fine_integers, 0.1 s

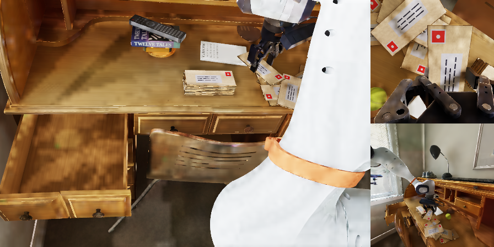R 581 -322 85, -1 0 -100, -28 96 0, 69. Camera -70 233 713, 58 -29 -76, -32 -94 11
58127,-32214,8523,4422,-31024,28,6889

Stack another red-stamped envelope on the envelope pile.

58382,-29743,8602,7007,-30611,-19,4004
